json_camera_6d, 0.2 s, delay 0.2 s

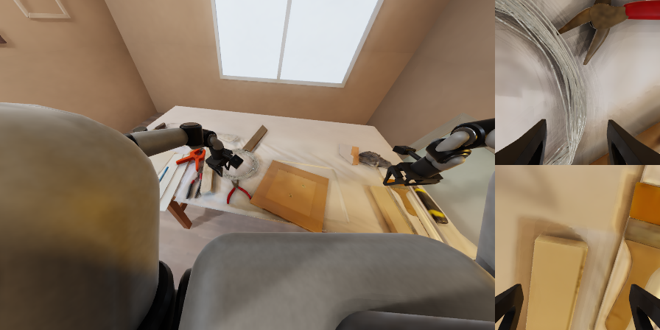R 571 69 530, 0 58 82, 100 1 0, 77. L -106 29 621, 11 74 66, -54 60 -59, 44. Base. Camera 501, 1 -70 -72
{"right": {"position": [0.571, 0.069, 0.530], "rotation": [0.008, -0.817, 0.576, 1.000, 0.009, -0.003], "gripper": 0.077}, "left": {"position": [-0.106, 0.029, 0.621], "rotation": [0.833, 0.292, -0.470, -0.542, 0.601, -0.587], "gripper": 0.044}, "base": [0.000, 0.000, 0.000]}

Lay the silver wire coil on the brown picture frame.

{"right": {"position": [0.571, 0.069, 0.530], "rotation": [0.009, -0.817, 0.576, 1.000, 0.008, -0.004], "gripper": 0.077}, "left": {"position": [-0.105, 0.043, 0.635], "rotation": [0.836, 0.289, -0.467, -0.538, 0.602, -0.590], "gripper": 0.045}, "base": [0.000, 0.000, -0.001]}
